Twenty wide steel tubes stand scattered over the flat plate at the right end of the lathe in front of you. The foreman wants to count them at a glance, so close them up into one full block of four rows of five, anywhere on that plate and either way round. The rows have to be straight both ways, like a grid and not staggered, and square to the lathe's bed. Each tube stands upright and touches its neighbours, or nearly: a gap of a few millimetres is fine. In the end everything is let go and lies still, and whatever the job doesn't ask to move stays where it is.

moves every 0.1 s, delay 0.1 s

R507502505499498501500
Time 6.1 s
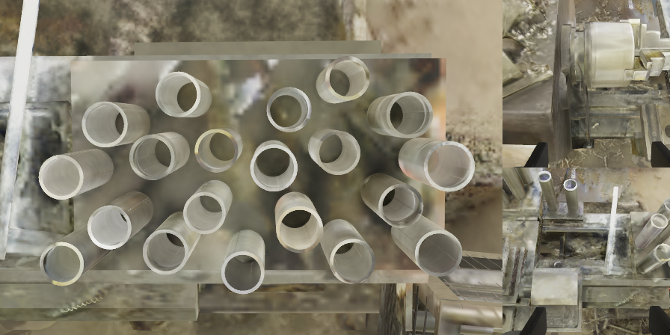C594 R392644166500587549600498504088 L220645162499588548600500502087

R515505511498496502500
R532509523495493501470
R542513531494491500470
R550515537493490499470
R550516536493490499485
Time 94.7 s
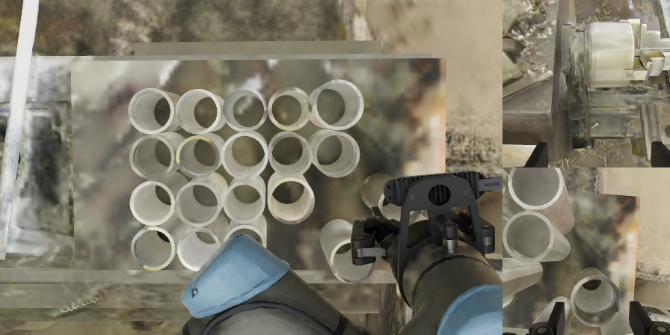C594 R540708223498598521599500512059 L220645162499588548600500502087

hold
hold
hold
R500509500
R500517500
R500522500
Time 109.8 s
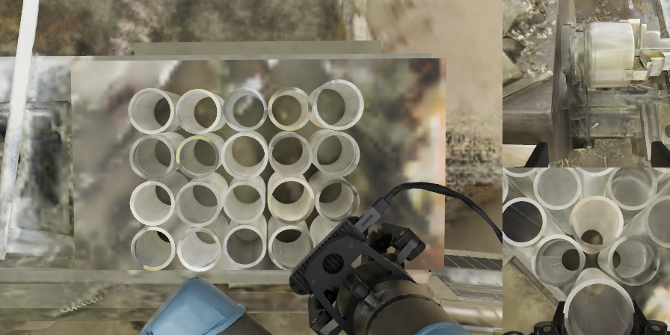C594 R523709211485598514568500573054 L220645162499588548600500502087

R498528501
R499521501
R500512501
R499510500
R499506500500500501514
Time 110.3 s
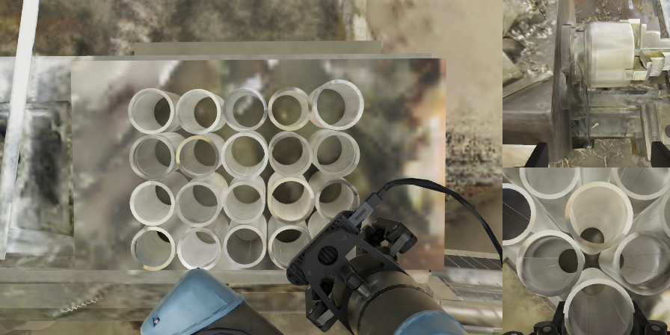C594 R523718211485598514568500573054 L220645162499588548600500502087

R499504500500500501509
R500484500499500501509
R500466499
R501463492
R500473485
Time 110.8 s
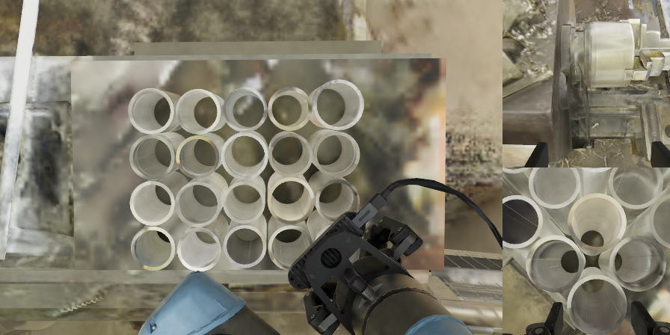C594 R523710211484598514568501573062 L220645162499588548600500502087

R501470469
R501462458
R502462454
R501469458
R501481470
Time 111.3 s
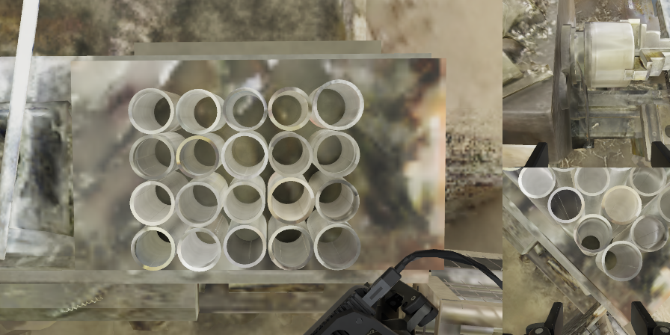C594 R524694196484598514568500573062 L220645162499588548600500502087

R500488479
R501496491
R500499495
R500502499
R500503499
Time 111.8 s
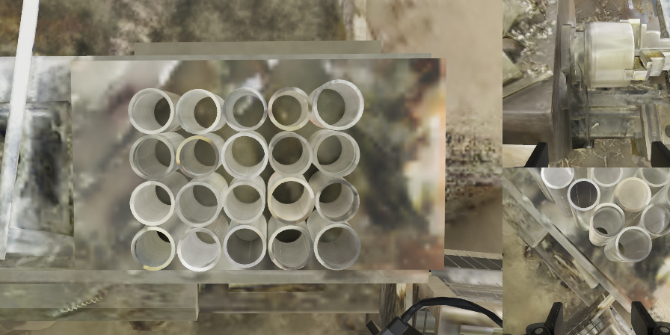C594 R524689190484598514568500573062 L220645162499588548600500502087

R500502499
R500502499
R500502499
hold
hold
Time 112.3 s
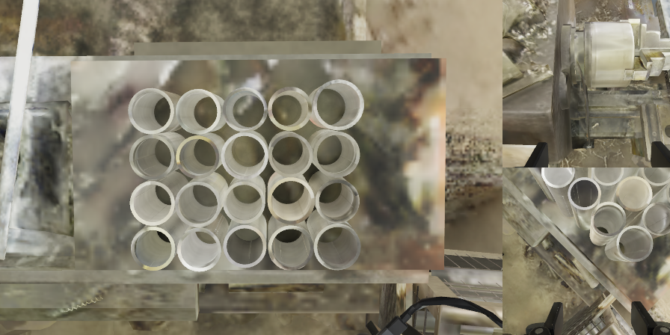C594 R524690189484598514568501573062 L220645162499588548600500502087

hold
hold
hold
hold
hold
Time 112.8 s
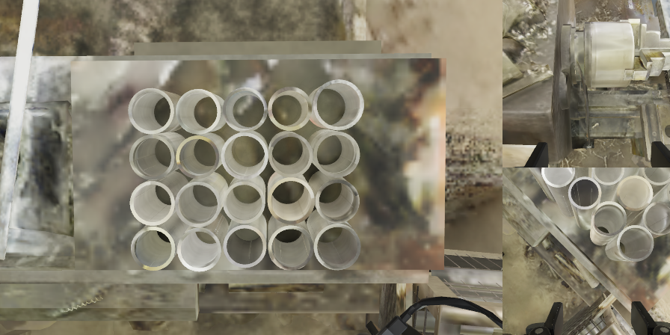C594 R524690189484598514568501573062 L220645162499588548600500502087

hold
hold
hold
hold
hold
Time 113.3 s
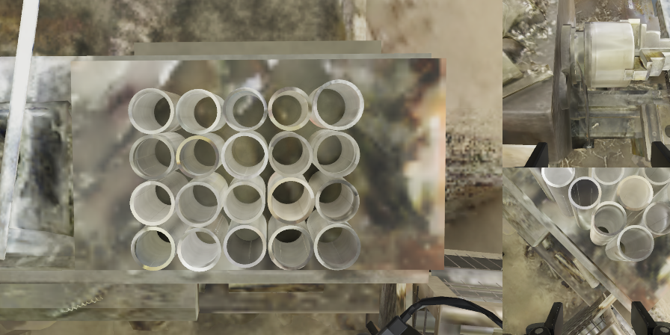C594 R524690189484598514568501573062 L220645162499588548600500502087

done
